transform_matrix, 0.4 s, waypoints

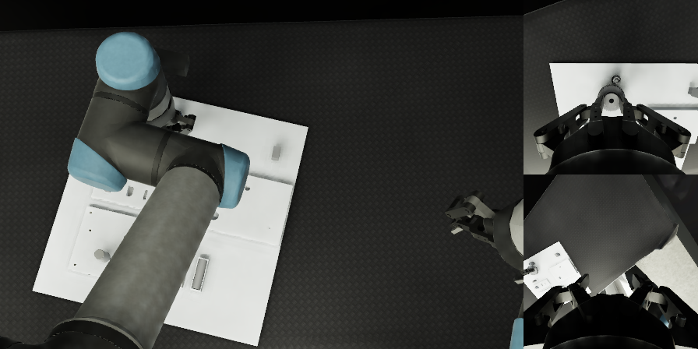R 331 -244 318, -1 2 -100, -67 -74 -1, 85. L 588 189 54, 0 0 -100, -28 -96 0, 31. Camera 246 34 1099, 24 -1 -97, -5 -100 0
right matrix: 0.743 -0.670 -0.005 0.331 -0.670 -0.742 0.023 -0.244 -0.019 -0.014 -1.000 0.318; gripper: 0.085
left matrix: 0.961 -0.276 0.005 0.588 -0.276 -0.961 0.002 0.189 0.004 -0.004 -1.000 0.054; gripper: 0.031

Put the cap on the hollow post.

left matrix: 0.961 -0.276 0.004 0.588 -0.276 -0.961 0.002 0.189 0.003 -0.003 -1.000 0.048; gripper: 0.000
